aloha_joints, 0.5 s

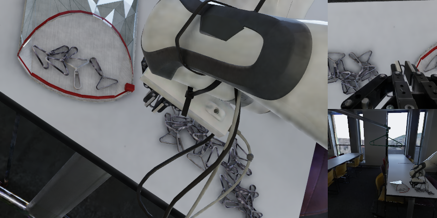R joints -11 35 -7 -105 6 141 18, 619 -201 75, 1 -1 -100, 65 76 0, 13. Camera 302 210 696, 38 -52 -76, -22 -85 47
[-0.199, 0.610, -0.118, -1.834, 0.113, 2.461, 0.319, 0.15]

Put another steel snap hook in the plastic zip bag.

[-0.161, 0.682, -0.038, -1.749, 0.060, 2.514, 0.176, 0.00]
